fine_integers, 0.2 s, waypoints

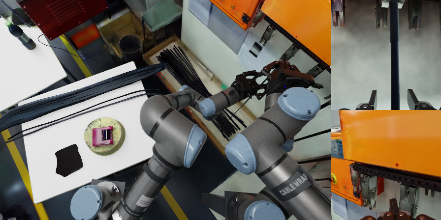R 505 -331 513, 97 -24 -11, -24 -97 0, 0. L 555 -377 311, 50 -86 8, -87 -50 0, 45. Camera 78 6 1071, 36 6 -93, 8 -100 -4
50507,-33133,51268,22110,-2723,19827,0,55473,-37713,31135,15053,-8679,16393,4513

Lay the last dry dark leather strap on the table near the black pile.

50457,-33172,51229,22084,-2721,19854,2,55429,-37745,31112,15086,-8710,16374,477
